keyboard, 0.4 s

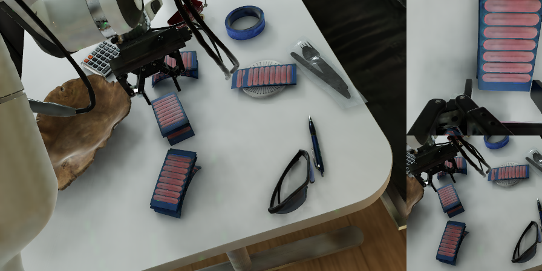R -270 682 639, 6 99 -15, -94 1 -33, 68. Camera 717, -21 78 59, 97 25 0

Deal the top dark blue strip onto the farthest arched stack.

> d25 r30 w5 i1 q7 j1 x1
